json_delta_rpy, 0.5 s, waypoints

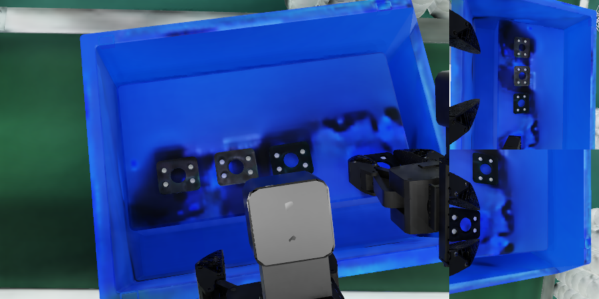R 574 -198 143, 47 7 -88, 15 -99 0, 44. L 455 -36 222, 43 7 -90, 15 -99 0, 68. Camera 438 5 712, 25 -1 -97, 1 -100 2

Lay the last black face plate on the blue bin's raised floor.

{"right": {"position": {"x": 36.0, "y": 6.9, "z": -24.4}, "rotation": {"roll": 1.7, "pitch": -9.5, "yaw": 0.3}, "grip": 0.41}, "left": {"position": {"x": -1.7, "y": 1.2, "z": -0.1}, "rotation": {"roll": -0.2, "pitch": 0.2, "yaw": 0.1}}}
